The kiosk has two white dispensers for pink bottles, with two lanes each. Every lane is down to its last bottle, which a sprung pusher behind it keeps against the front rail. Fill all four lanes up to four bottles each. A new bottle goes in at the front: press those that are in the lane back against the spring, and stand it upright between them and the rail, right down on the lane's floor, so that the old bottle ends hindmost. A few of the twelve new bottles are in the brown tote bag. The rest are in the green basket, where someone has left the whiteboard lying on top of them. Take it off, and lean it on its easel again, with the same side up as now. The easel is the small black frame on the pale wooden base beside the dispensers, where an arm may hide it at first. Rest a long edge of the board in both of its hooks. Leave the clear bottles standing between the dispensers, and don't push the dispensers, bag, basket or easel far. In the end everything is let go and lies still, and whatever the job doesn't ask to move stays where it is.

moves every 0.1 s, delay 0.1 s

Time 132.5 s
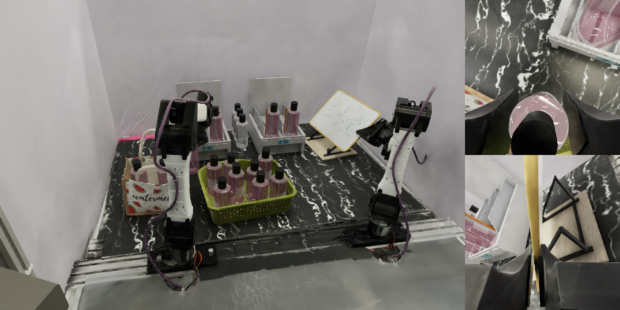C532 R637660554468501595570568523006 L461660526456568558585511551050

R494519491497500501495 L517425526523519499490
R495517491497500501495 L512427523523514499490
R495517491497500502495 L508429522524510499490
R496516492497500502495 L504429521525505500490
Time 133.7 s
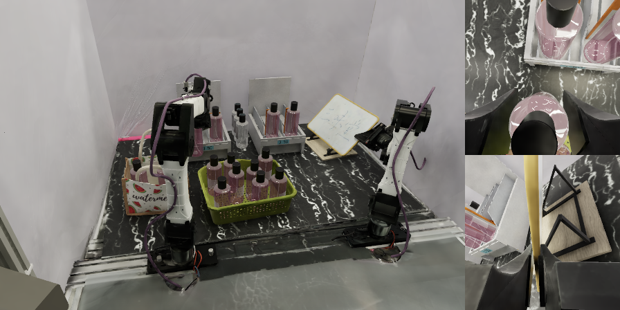C532 R635663551467501594568569523006 L467643531473560576595504531050

R497512498497501501495 L520464514509511498490
R497512498497501501495 L519466513509511498490
R498511499 L514475510507508499490
R497511499 L509483510506507499490
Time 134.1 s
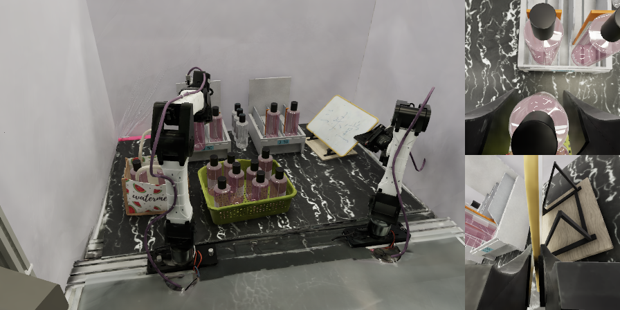C532 R634664550466501594567570523006 L470638533480558579597502523050

R496511499 L505487512507506499490
R495512499497501501495 L503488514507505499490
R496511499497502501495 L502490514508504499490
R496508500498502501495 L498492515508502499490
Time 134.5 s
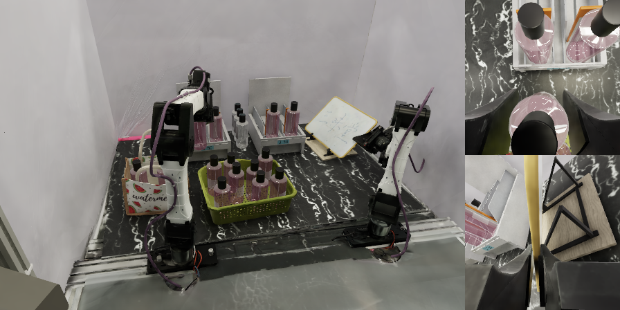C532 R633666550466501594567571523006 L472638533484558580598503517050

R496508499497502501495 L496494515508501498490
R496508500497502501495 L497495515508501498490
R496508500497501501495 L499496514507501499490
R497508500497501501495 L502497513506501499490
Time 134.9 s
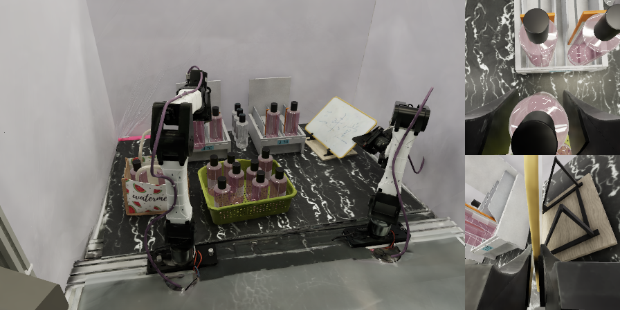C532 R633666550467501594567571523006 L470637533485557581599502517050

R497508500497501501495 L503498512506501499490
R497508500497501501495 L503498511506501499490
R497508500497501501495 L503498511506501499490
R498507500497501501495 L502498511505501499490
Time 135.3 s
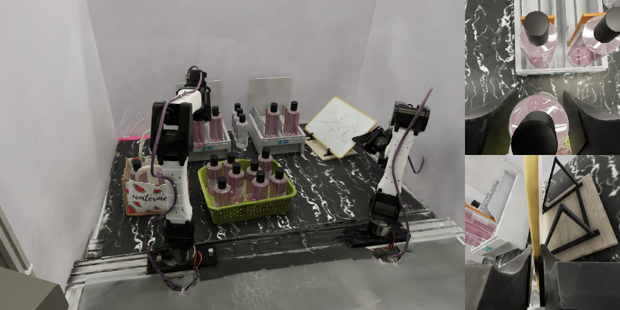C532 R632666550467501594567571523006 L470637534485556581599502517050

R498507500497500501495 L502497509505501499490
R499507499497500501495 L501496508504500499490
R499507499497500501495 L500497504
R499507499497500501495 L500498502
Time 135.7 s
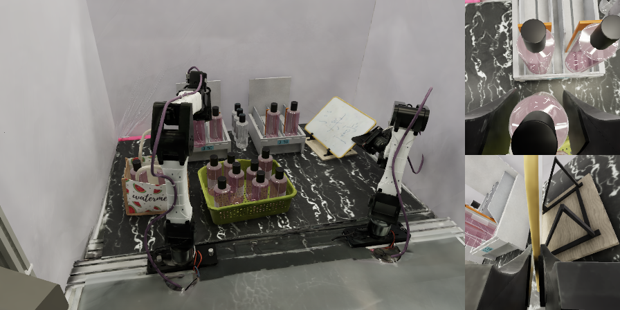C532 R632666550467501595567571522006 L470637536486554583599500516050

R499507499
R499507499
R499506499
R500506499
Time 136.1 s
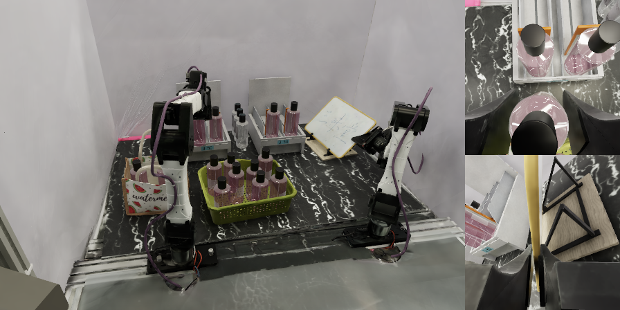C532 R632666550468501595567571522006 L470636537486552584599500516050

R499506499
R500506499
R500505499
R500505499
R500505499
R500505499
R499504499
R500503499
R500503499
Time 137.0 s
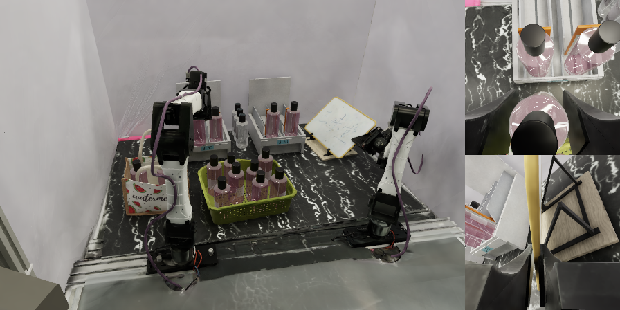C532 R632667550468502595566572521006 L470636537486552584599500516050

R500502500
hold
hold
hold
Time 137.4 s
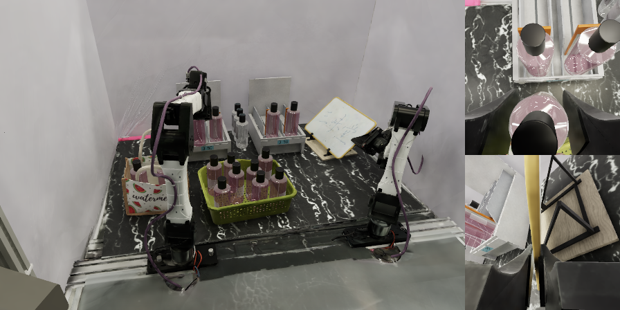C532 R632667550468503595566572521006 L470636537486553584599500516050

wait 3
R501501500500500501495
R502502500499500502495
R504503501499500505495
R506503502498500508495
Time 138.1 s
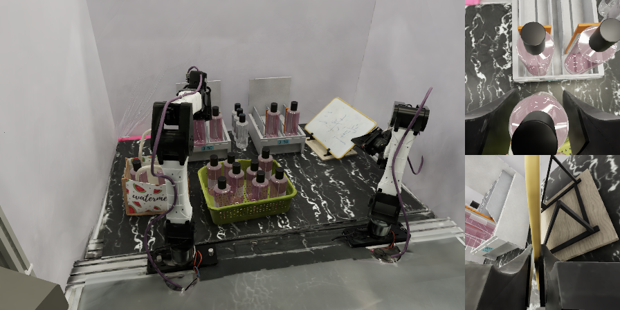C532 R632667550468503595565573520006 L470636536486553584599500516050

R508504503498500510495
R509503503498500511495
R508501503499500509495
R507499503499500507495
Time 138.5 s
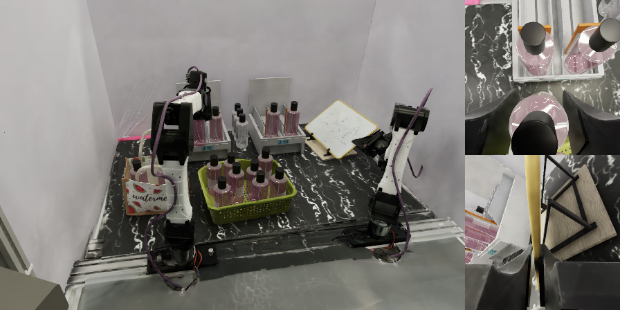C532 R634670550468502595558580517006 L470636536486553584599500516050

R506497502501500504495
R505495502
R504494502
R504493502
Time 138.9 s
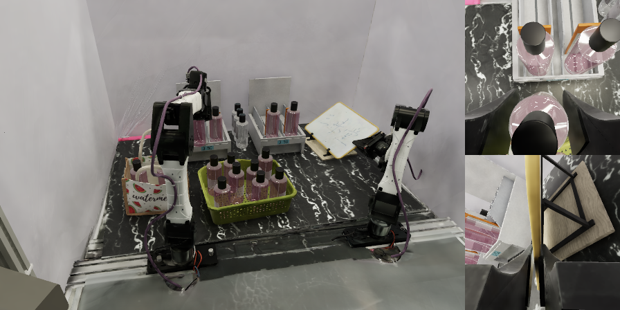C532 R634671551468503595554583516006 L470636536486553584599500516050

R504493502502500500540
R504493502502500500540
R503492502503500500540
R503483503506500499513
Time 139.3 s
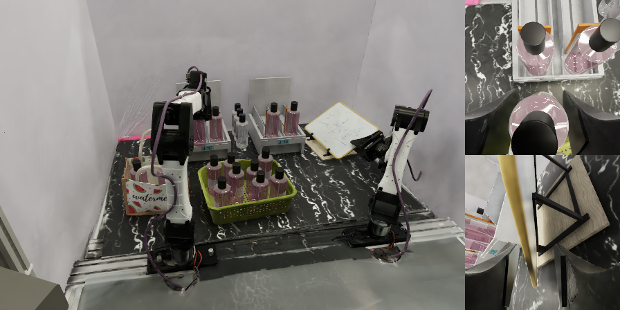C532 R634674550468506594553584513045 L470636536486553584599500516050

R502480504507500498509
R502481504506500498500
R502482503506500499500
R502485502505500499500
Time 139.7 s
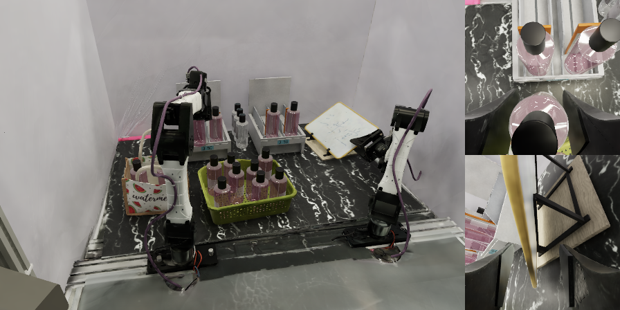C532 R634673551467505594553583514055 L470636536486553584599500516050

R501487501504500499500
R501491501
R501494500
R503499493
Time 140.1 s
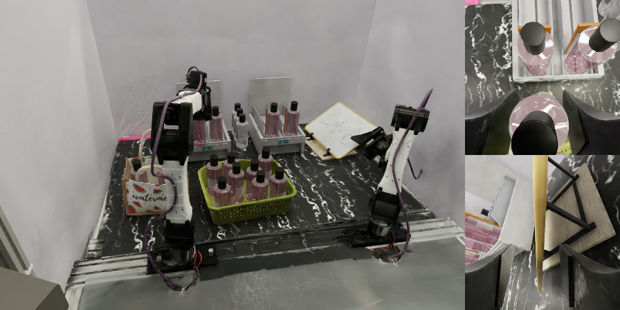C532 R634670551467501594554582518055 L470636536486553584599500516050

R505502486
R509504472498500500500
R510506460496500501500
R498506455496497499500
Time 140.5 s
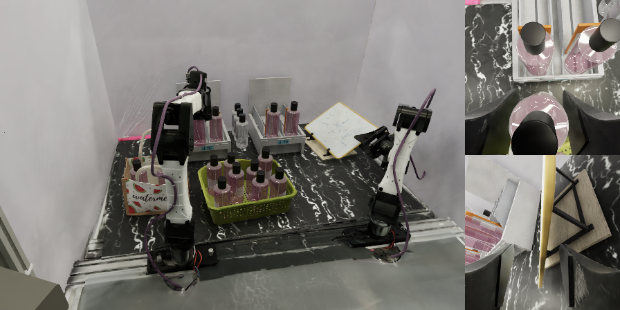C532 R638668547468500595555582518055 L470636536486553584599500516050

R486503456497494496500
R467502464499489492500
R456502471499487489500
R451504476498486488500
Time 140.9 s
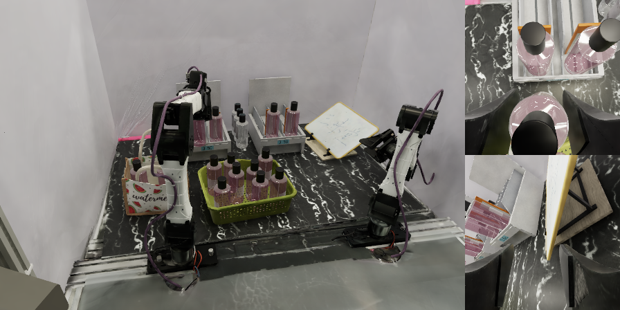C532 R636664536465500594558578522055 L470636536486553584599500516050

R460511482496489492500
R461514481495489493500 L498499503
R461518479494490493500 L497499506
R454517476493488492500 L496498509
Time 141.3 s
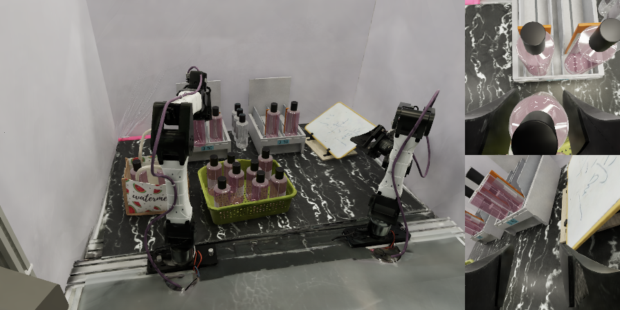C532 R625659532455500589564569533055 L470637537486553583599500516050

R464515480494491493500 L496495508
R466515479494491492500 L493489513503498501490
R466520476493490492500 L491484517504498501490
R460521473492488491500 L489483520505498501490
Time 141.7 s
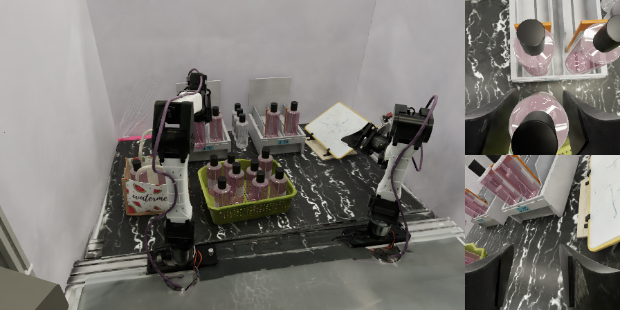C532 R614656527446502584567561542055 L470640539487555582599500516050

R458518470493487490505 L487486521504497501490
R459518468493487489505 L487488520504497501490
R464522468491488490500 L490487520504498501490
R465524466490487489500 L490488520504498501490
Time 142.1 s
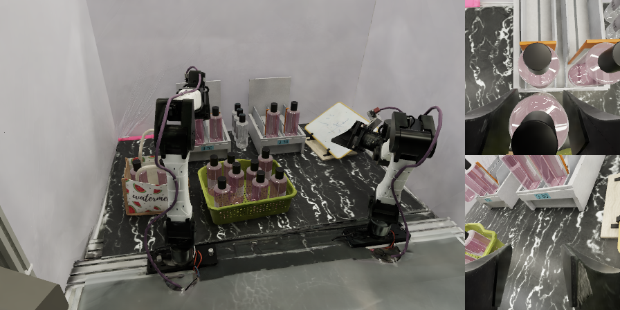C532 R602651521435505576568550554060 L468639544485555582598500518050

R466526464489487488500 L490488520504498501490
R471526468489488488500 L490487518504498501490
R471521468491487487500 L489489521505498501490
R472517470493487486500 L489491524506498501490
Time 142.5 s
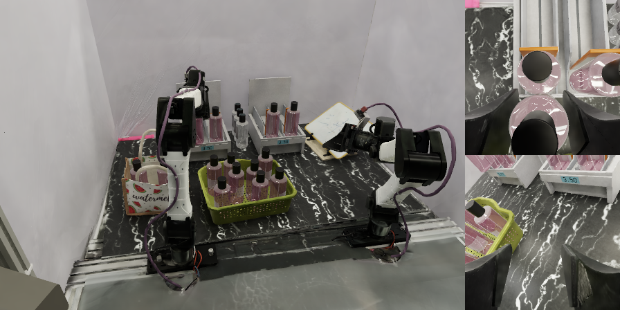C532 R591650511426512566564541565060 L467641547484556581598500519050

R475516473493489487500 L489492523507498501490
R474513471494488486500 L489494525507498501490
R473512471494488485500 L489493527508498501490
R475513474494489486500 L489490528509499501490
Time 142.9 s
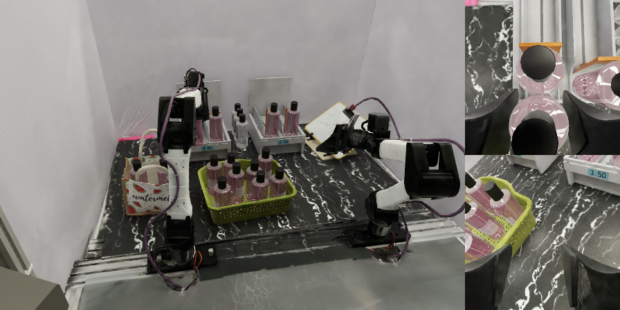C532 R582647503419519556559532574060 L466645551483558580598501520050

R474511474494489485500 L489487530509499501490
R475512474495489483500 L489486532509499501490
R476511476495490484500 L489488531508499501490
R475509476497490483500 L490490530508499501490
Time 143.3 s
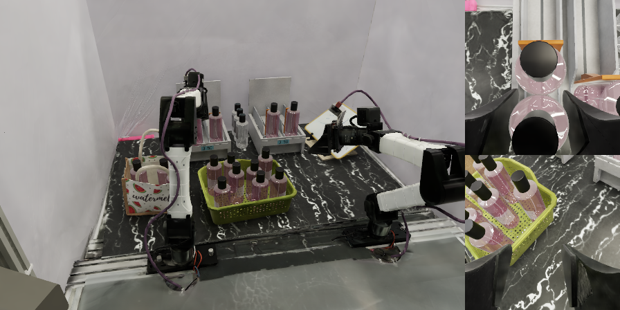C532 R571644495414527544550524583060 L465646556483557580598500520050

R475509477497490482500 L490492529507499501490
R477509480497491482500 L490493527507499501490
R476507481499490482505 L491496526506499501490
R476510481499491480505 L491497522506499501490
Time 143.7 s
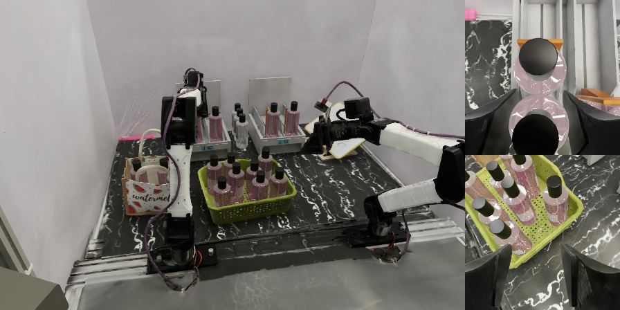C532 R561638487412534533540515591060 L464647562483557581598500521050

R477512481499491481500 L492493521507499501490
R477509481500490481500 L493492515507499501490
R480511485501491481500 L493492512507499502490
R481510485501491482500 L494494510507500502490
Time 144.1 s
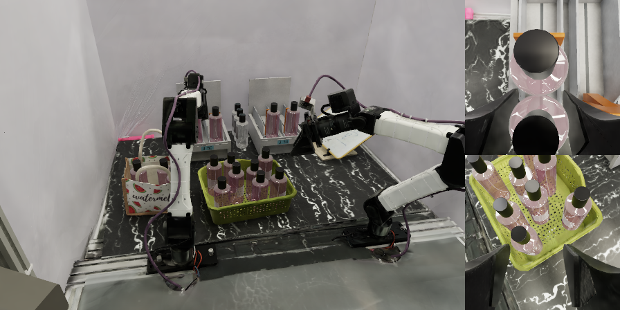C532 R551636481413544523529508595064 L464650564482557580598500521050

R487512489501493485500 L494495509507500501490
R491519492501495486500 L496496504506500501490
R492524493500496487500 L497496498505500501490
R491524493500496488500 L498497493504500501490
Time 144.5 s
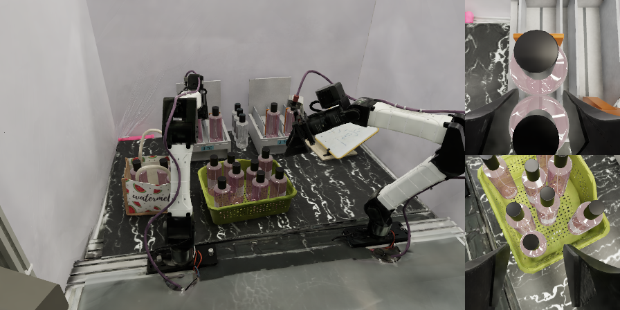C532 R546634477415550517521503598064 L464650565482555582598500521050

R491522494500496489500 L498498490
R494519497500497491500 L499498490
R496519499500498492500 L499499489
R498521500500499493500 L500499488498501501490
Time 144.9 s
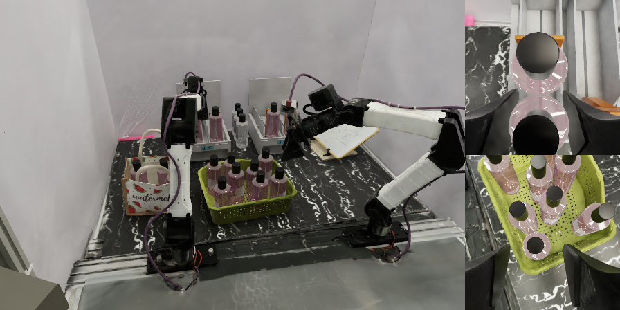C532 R543636476417554515518501598064 L464650564482552584598499521050

R497522500499499493500 L500500486
R496525499499499494500 L501500485497501501490
R497525500499499494500 L501500485497501501490
R498524499499499494500 L500500486497500501490
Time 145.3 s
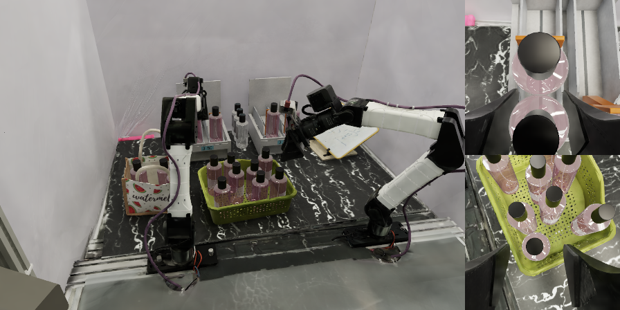C532 R542637476417554515518500598064 L464650563483551584598499521050

R499524499498499493500 L499500488497500501490
R500524499498499493500 L499500489497500501490
R500524498498499493500 L499500489497500501490
R500524498498499493500 L499500489497500501490
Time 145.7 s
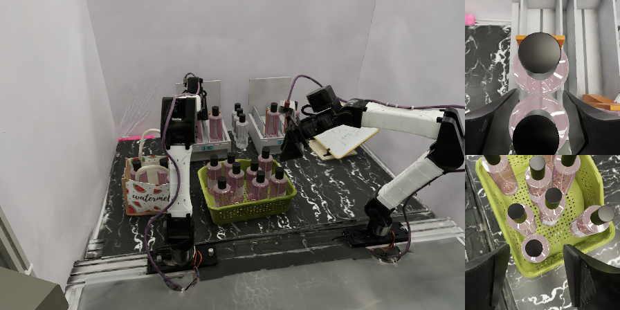C532 R542637476417554515518500598064 L464650562483551584598499521050

R500522499498499494500 L499500490497500501490
R501515499499499495500 L499500492
R501505500 L499500495
L499499498
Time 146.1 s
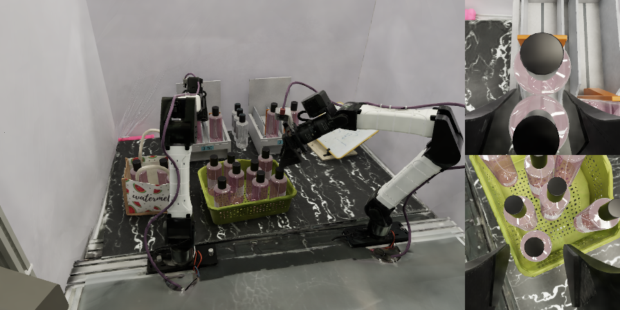C532 R542643476420559514517501598064 L464650560483553583598499521050

hold
hold
hold
hold
hold
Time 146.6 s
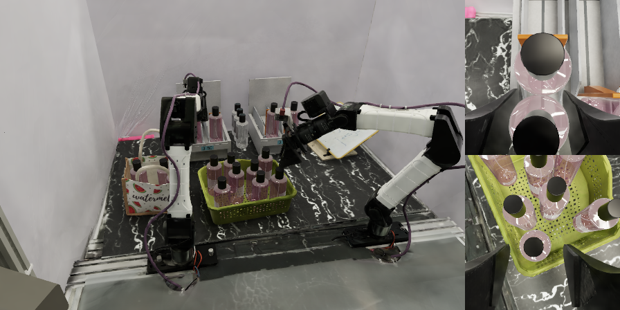C532 R542643476420559514517500599064 L464650559483554583598500521050

hold
R500498500
R499497500
R499497500
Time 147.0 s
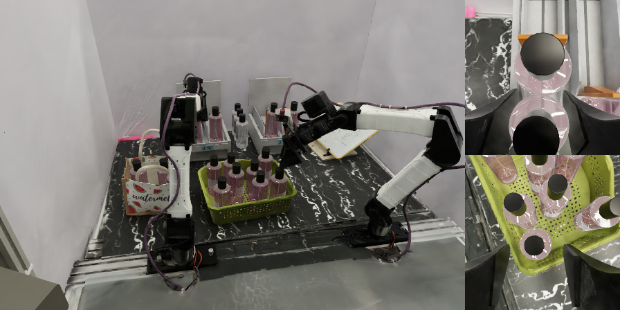C532 R542644475421560513517500599064 L464650559483554583598500521050

R499497501
R491502503502501505500
R483507505504502508500
R479521505505501509500
R481537505503501507500
R484539506502502505500
R487540506501502504500
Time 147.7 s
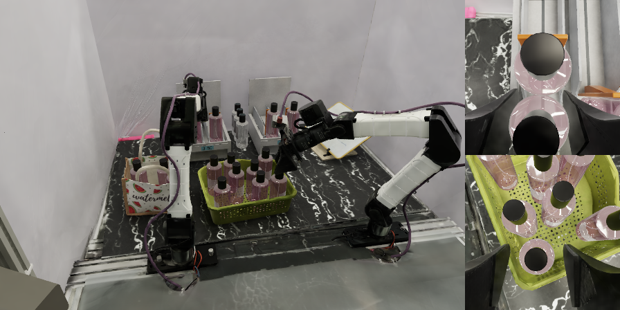C532 R538651475418556514515498599064 L464650559483554582598500521050

R489538504501502503500
R492539503500502503500
R498539499498502499500
R504537497497501497500
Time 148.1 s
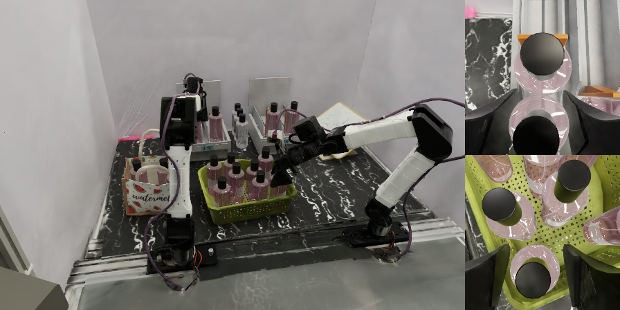C532 R536664475419557513515498599064 L464650559483554582598500521050

R504523498498501498500
R503514499
R502508500
R502507500
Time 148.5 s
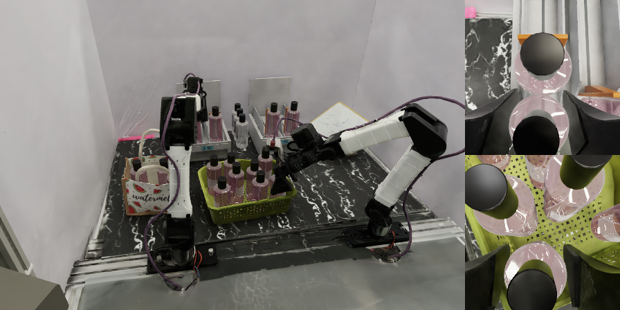C532 R537669475420559513515500599064 L464650559482554582598500521050

R503508499499502501460
R503508499499502500460
R503507499499502500460
R503507499499501499460
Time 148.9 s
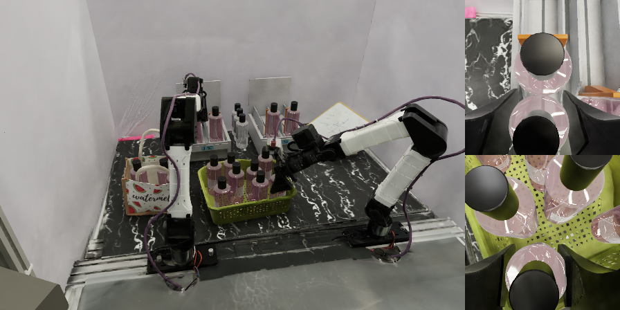C532 R536669475419558513516500599051 L464650559482554582598500521050

R503507499499501499460
R504507499499501498460
R504507499
R504507499499500497490
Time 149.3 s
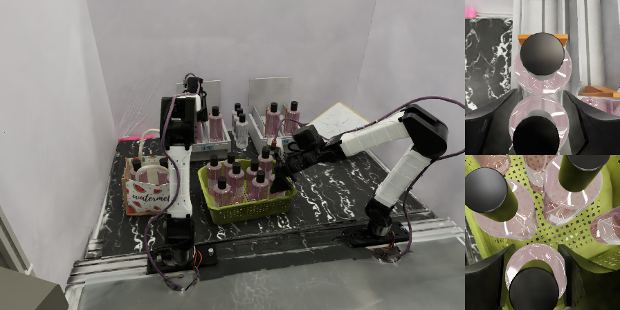C532 R536669475418556514516500599051 L464650559482554582598500521050

R504507498499500497490 L501499501501500500522
R504507498499500497490 L502499501501500500522
R504496499499500497490 L502499501501500500520
R504485499499500497490 L502502500
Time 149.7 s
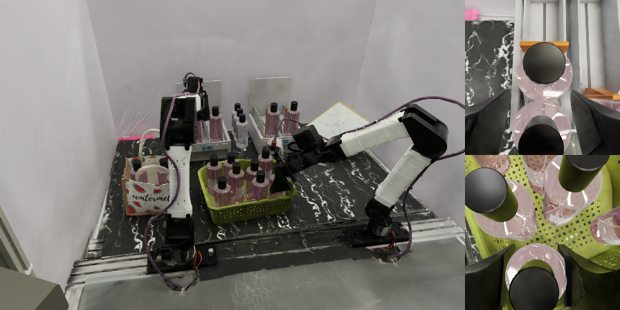C532 R536669475418556514516500599051 L463649560481552583598500522070

R504470499499500497490 L502506498
R504456499 L502507497498501499500
R501441499 L502507497497502499500
R495441502502499505490 L503507497498502499500
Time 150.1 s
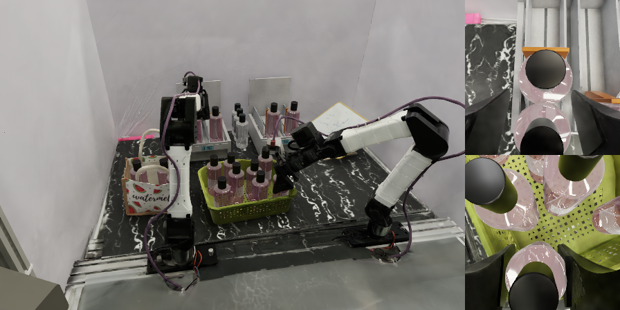C532 R539668474424563512518502598051 L463648560481551584597500522071

R493435503503500507490 L504504492498502499500
R492431505504500508490 L505501487
R491423507504501508490 L505498482
R491431506505500510490 L504497484
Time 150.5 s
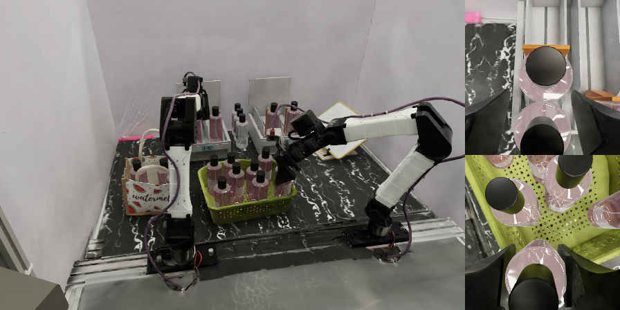C532 R539659474426566512519503598051 L463648560481551583597501522071

R492431510505503511490 L507492477
R495432513504506510490 L509491470497501499500
R495425517504508510490 L511491462496501499500
R491431515505506512490 L510494471496501499500
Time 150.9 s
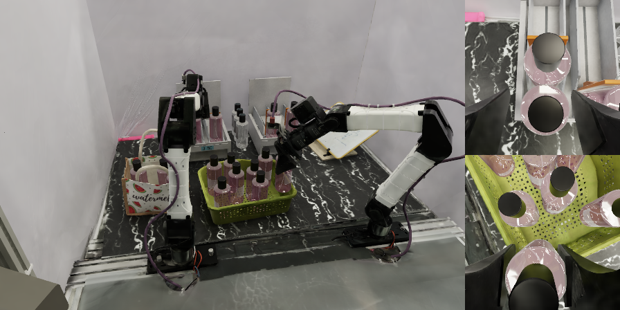C532 R539648475427567514521502598051 L464643554481550584598500522071

R494437522505510511490 L511496467496501499500
R499445527504514509490 L511502462495501499500
R500445529504516509490 L512509457493502499500
R501444534506517511490 L514507454493503499500
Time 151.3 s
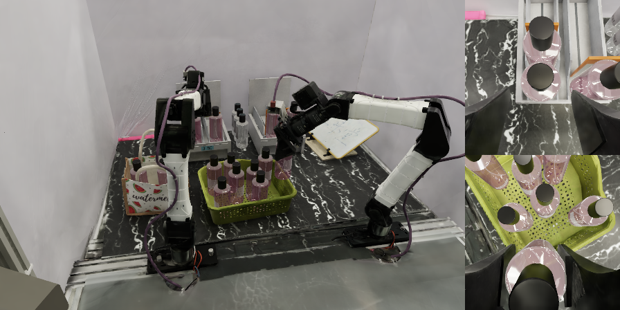C532 R539638480428566522530502595051 L467638546483550585598500519071

R503447534507517511490 L515506453494503499500
R505452535506518511490 L517511451493504499500
R507459537507519510490 L518516449491505499500
R508464538507519511490 L518516449491506499500
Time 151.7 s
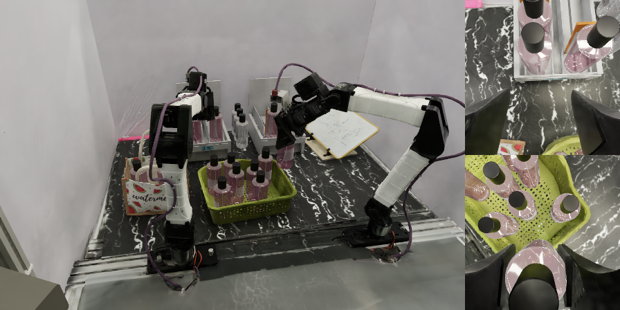C532 R542634488433566534546500589051 L471635532487550585599500515071

R510468539508519511490 L517518449491506499500
R505467531508514511490 L513519463492504499500
R504473533508514511490 L514519463492505499500
R503479535509514511490 L515519462492505499500
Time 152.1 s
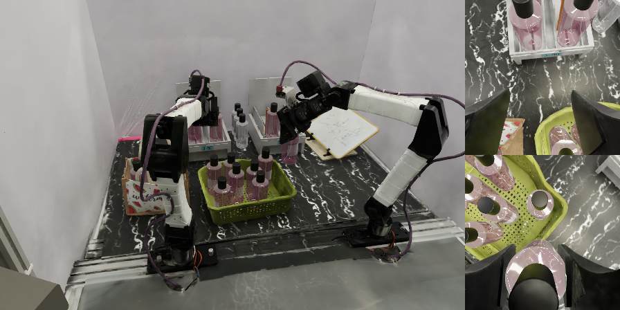C532 R548634496441566545560499580051 L475633520491552585599501510071

R505485541509517511490 L518522453491506499500
R505486547510519511490 L519519448492507499500
R502482550510519511490 L518516448493507499500
R499477552512519512490 L517518449492507499500
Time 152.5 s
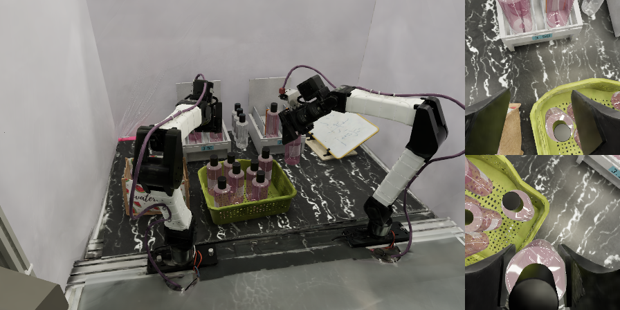C532 R552640504449568554572498570051 L480633508497552585600501503071

R495471541512514512490 L512521464492505499500
R493468542513515512490 L511523464491505500500
R491466544513515512490 L511524462491505500500
R490466552513518511490 L515524453491507501500
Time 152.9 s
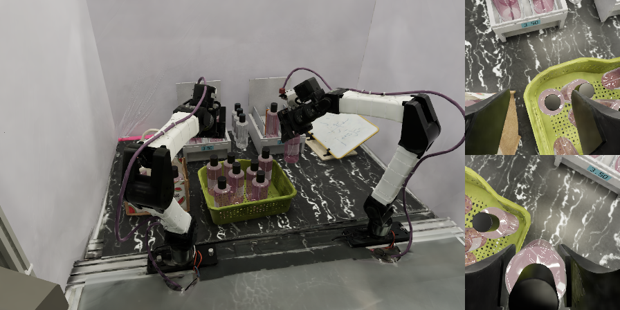C532 R554643513458567561581497559051 L484632496504552585600500496071

R490462545513515512490 L510520463492505501500
R487451549515516513490 L508519463493504501500
R484443552517516514490 L507521463492504502500
R484442547516513514490 L505525470491503502500
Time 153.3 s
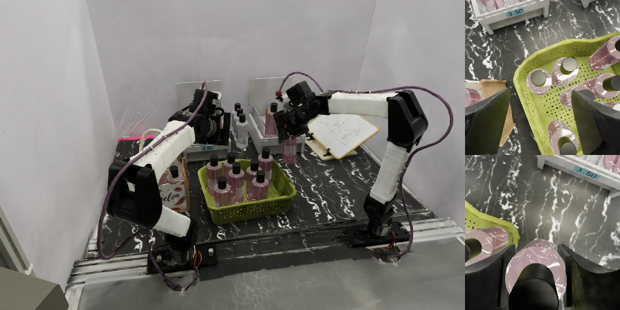C532 R553648521468568566588495548051 L489631485512551585599499486071

R485446550516515513490 L506522465491504502500
R491451537514512511490 L501522478491501503500
R490451542514514511490 L504523470491503504500
R491452543514514510490 L506523467491505504500
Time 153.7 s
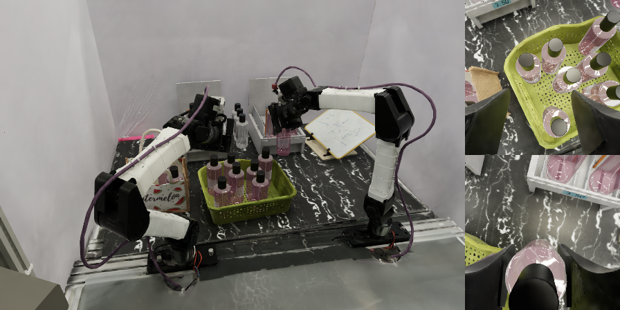C532 R550646530474565572592494538051 L492631476518551584598499479071

R491452545514515510490 L506522464491505504500
R493454541513513510490 L502521469491503504500
R499459535512511509490 L500526477491501505500
R504461530512509509490 L499528483491500505500
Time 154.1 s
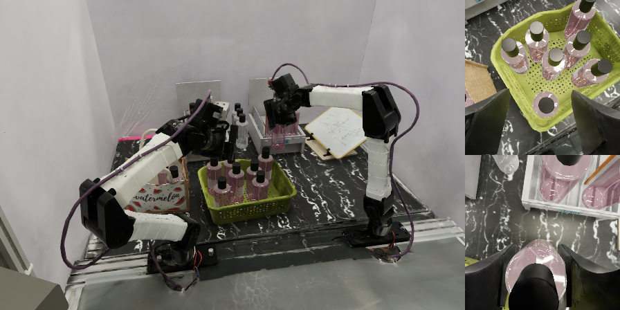C532 R547645539481562576596494529051 L496631466527551581595498470071

R505462528512507509490 L499530487492499505500
R504461527512506509490 L498529490493499505500
R500461525512505509490 L498525492493498505500
R498461524513504509490 L497524496494498505500
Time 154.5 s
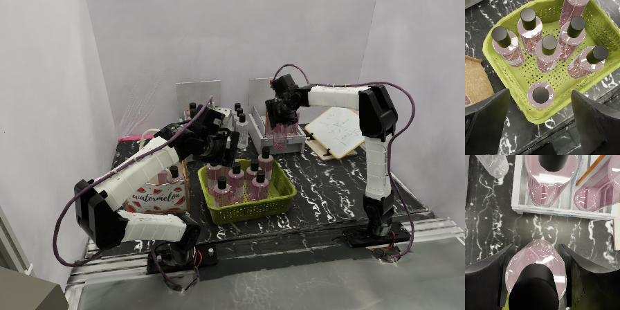C532 R550647542485563576597493524051 L497634463529553579594498466071

R498460523513503510490 L497525499494497504500
R499459523513503510490 L497527501494497505500
R500460523513503510490 L498525502495497504500
R499462520513502509490 L499520502496498503500
